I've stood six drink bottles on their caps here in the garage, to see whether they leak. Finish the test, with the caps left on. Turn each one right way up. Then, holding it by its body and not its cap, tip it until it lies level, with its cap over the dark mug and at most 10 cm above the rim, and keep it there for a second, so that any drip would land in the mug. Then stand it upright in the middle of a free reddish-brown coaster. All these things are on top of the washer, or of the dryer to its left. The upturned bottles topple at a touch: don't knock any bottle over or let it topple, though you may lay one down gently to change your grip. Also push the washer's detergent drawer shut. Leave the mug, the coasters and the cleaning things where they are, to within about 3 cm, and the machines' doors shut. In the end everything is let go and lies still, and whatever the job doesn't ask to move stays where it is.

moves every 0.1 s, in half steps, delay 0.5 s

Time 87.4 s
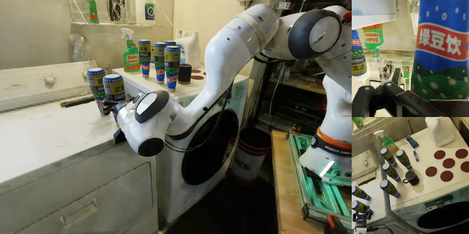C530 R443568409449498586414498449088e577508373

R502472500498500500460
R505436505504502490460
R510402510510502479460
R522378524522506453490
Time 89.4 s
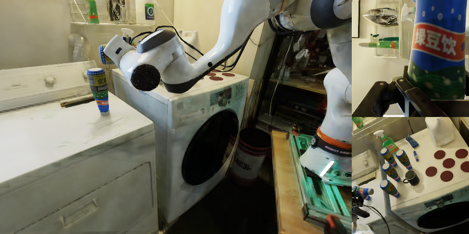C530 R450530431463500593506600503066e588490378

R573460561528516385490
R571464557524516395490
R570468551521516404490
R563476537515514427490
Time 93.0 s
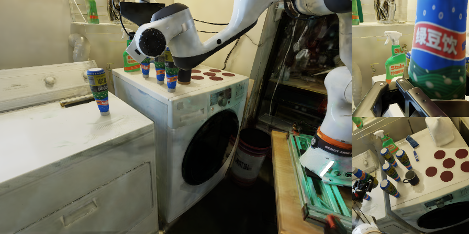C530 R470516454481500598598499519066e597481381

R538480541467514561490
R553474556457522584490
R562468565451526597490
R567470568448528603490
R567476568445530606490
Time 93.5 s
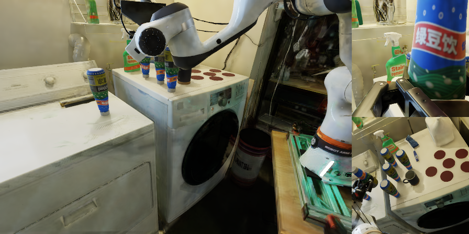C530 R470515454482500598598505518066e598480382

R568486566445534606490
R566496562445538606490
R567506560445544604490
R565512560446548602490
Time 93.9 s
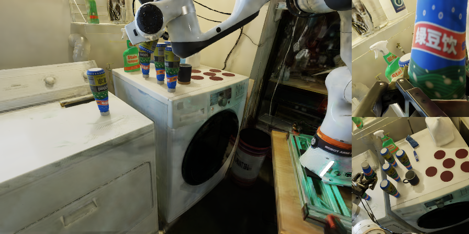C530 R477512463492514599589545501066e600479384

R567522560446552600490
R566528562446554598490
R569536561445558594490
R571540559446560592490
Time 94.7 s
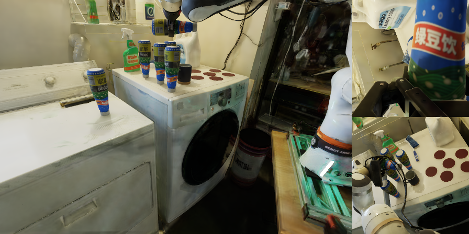C530 R496512485498561579495579439066e612472392

R569552544445574582490
R567552544446576580490
R562556541444576578490
R556558540444578576490
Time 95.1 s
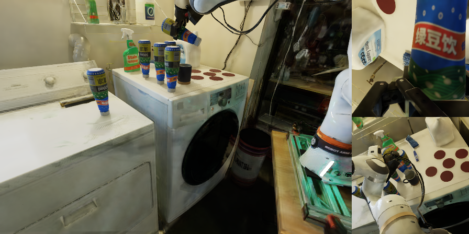C530 R505518496491579561442546432066e617470396

R548560539445578574490
R540562537445580570490
R529556533451574561490
R521552530454568553490
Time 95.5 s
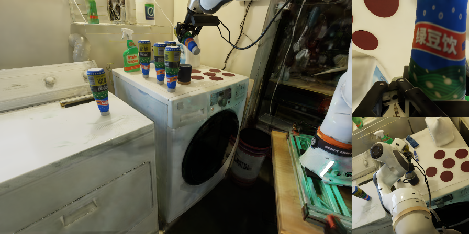C530 R514527506476587543410497456066e622469400

R512540522467552541490
R507528515476538530490
R507514507487524518490
R504504499494514511490
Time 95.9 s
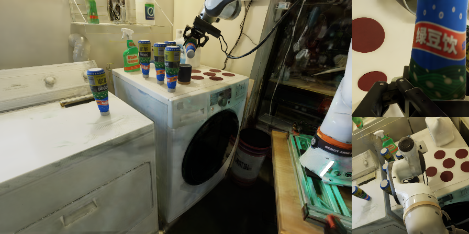C530 R521536514459586530410457500066e624469403

R505498497497508506490
R505496495499504504490
R507496495
R507496495
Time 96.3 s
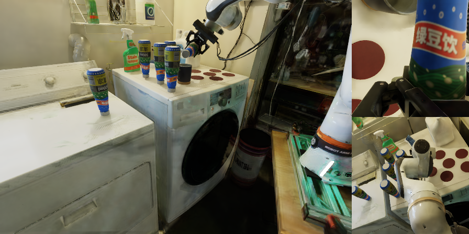C530 R523543518449582527424443530066e624470405

R507496495
R507498495
R507496493
R505496493
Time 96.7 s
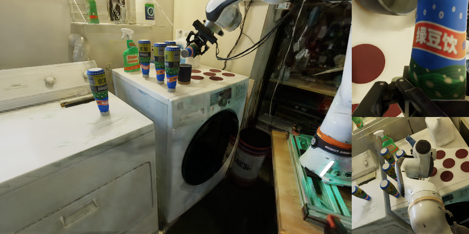C530 R523544518449582527426442534066e624471406

R505496495
R503498496
hold
hold
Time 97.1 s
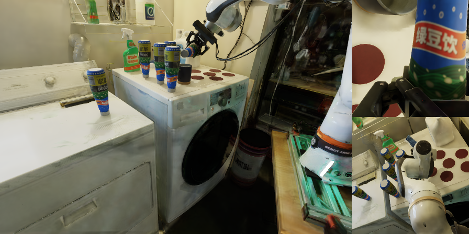C530 R523544519448581528427441535066e624470405

hold
hold
hold
hold
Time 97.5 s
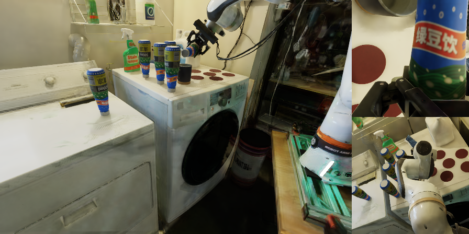C530 R524543518448581527427441535066e625470405

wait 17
R515492521494510513490
R532488540486520524490
R560480573474536542490
R583476597466548553490
R594470616462554565490
R597468620459558572490
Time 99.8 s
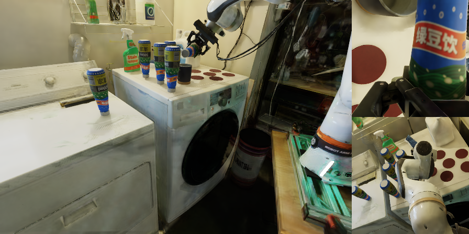C530 R524543518447581527428441536066e625470405

R592470615456556578490
R586470610454552579490
R585474608453550581490
R585476608455548586490
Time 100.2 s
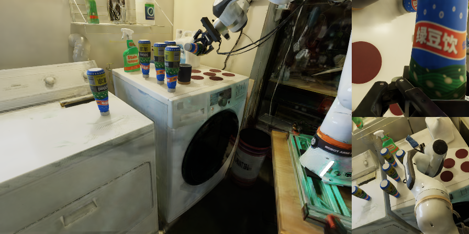C530 R532541528436571529451433555066e627470408

R583486608454546589490
R583494608454544591490
R580516601454538589490
R575532596452534589490
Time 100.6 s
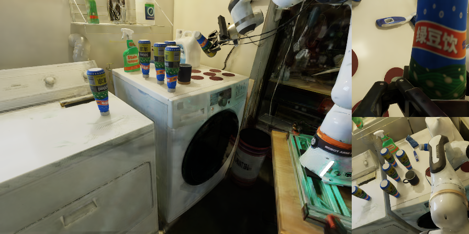C530 R549537546422550539499437578066e631472414

R554556574459524574490
R537574555467516559490
R509576528480506535490
R492572509489498516490
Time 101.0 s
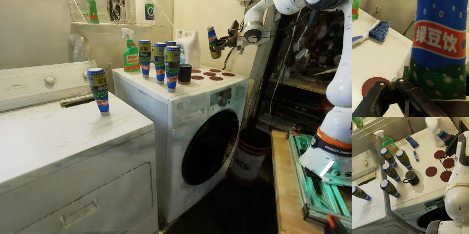C530 R563537562418523552543465583066e634476422

R484550499495496507490
R484530497499496504490
R490514498
R492506499
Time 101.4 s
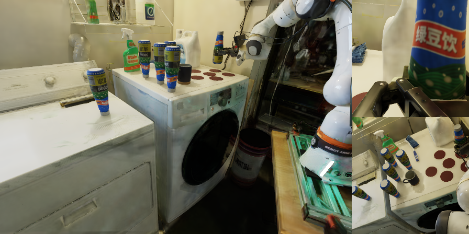C530 R573547573422505562562497579066e636483431

R494500497
R494498497
R494498497
R496498497
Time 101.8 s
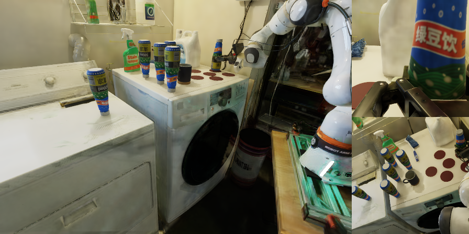C530 R572557574421504562562502579066e636487436

R496498497
R496498497
R496498497
R496498497
R496498497
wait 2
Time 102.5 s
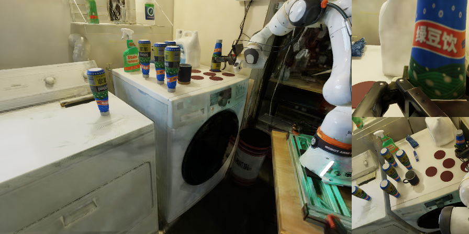C530 R572558574421504562562502579066e636488436

hold
hold
hold
hold
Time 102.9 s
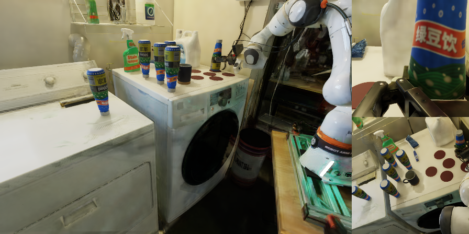C530 R572557574421503561561502579066e636488437

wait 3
R500498498498500500522
R500498498498500500522
R512496488500500500522
R524496478500500500515
R555496455500500500506
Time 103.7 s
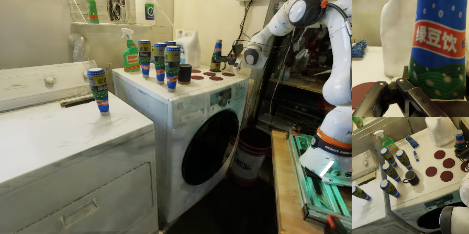C530 R572557574421503561561502579066e636488437

R581498431
R583492405512492490500
R577488385528486480500
R536480376553474464500
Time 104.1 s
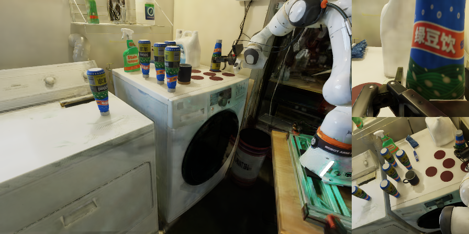C530 R572557574421502561561503579085e636488436

R497476376571466453500
R455474383588460448500
R429472394601456446500
R410476407608456448500
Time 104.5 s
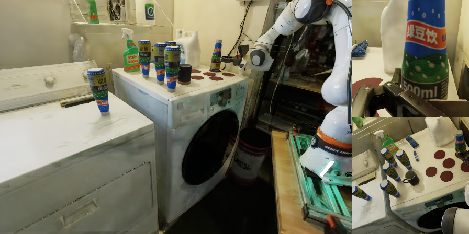C530 R581557569420500560560501580088e640484434

R401480418614456451500
R394482431617460457500
R391484440620460462500
R389488448623462469500
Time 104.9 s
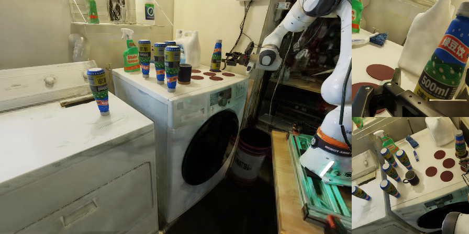C530 R581552555411498546543462582088e642479429

R388494454624462473500
R387500458627464481500
R385504460628464488500
R385508462627466494500
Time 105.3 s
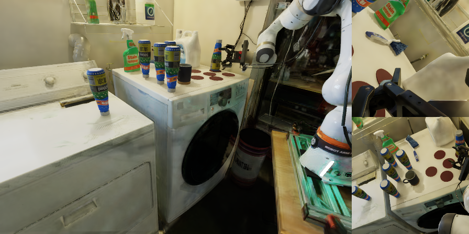C530 R566547544403499525515416553088e640479428

R385510462628466500500
R385512460629468506500
R385514460628468512500
R387518458627468516500
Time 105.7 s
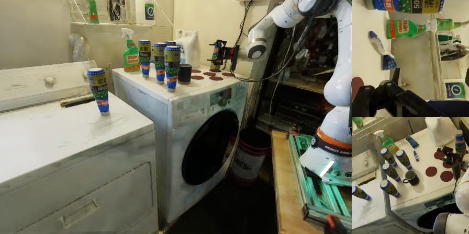C530 R548542536400500507500400496088e635481428

R389520459626468520500
R401522463616472520500
R412522467604476522500
R435522477580480516500
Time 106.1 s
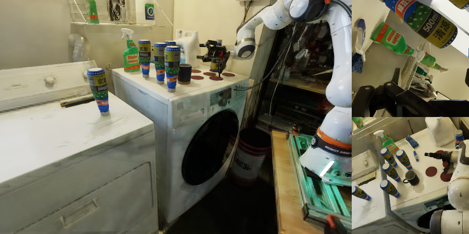C530 R531540528400499491506421439088e630485432

R456520484561486513500
R477518494539490507500
R488516498526492502500
R494514499518494501500
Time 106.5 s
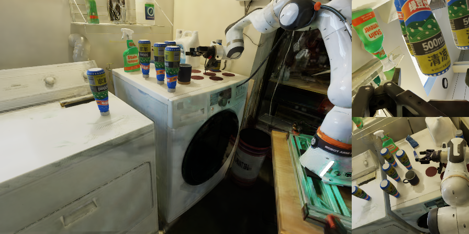C530 R515539521403498477522468408088e624492435

R496514497514496500500
R498516498512496500500
R499516496511496498500
R499514496509496497500
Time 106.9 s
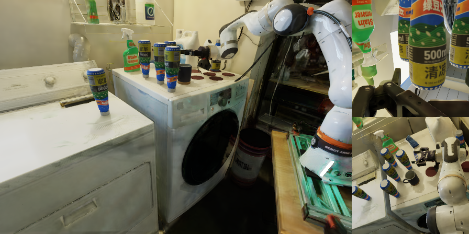C530 R508540518404498472528494404088e621496437

R498508498
R498504500
hold
hold
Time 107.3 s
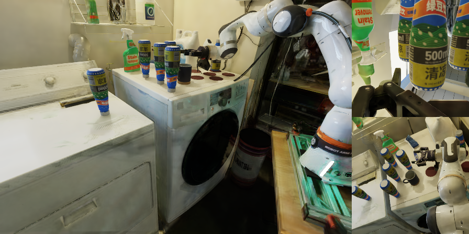C530 R508541518404499471529498404088e620497438

hold
hold
hold
hold
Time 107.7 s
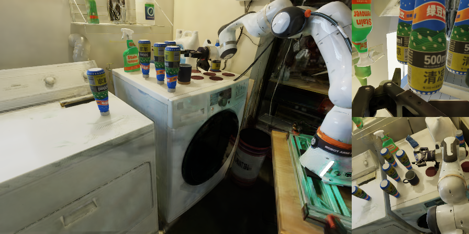C530 R508542518405500469531501405088e620498438

hold
hold
R477504492
R452510484
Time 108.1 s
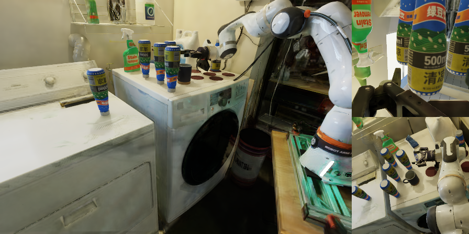C530 R508542518405501469531501405088e619498438

R425514475
R405516475
R404512481
R409506486497506504500
R429500498495508505500
R448496507495508505500
R467494515495508505500
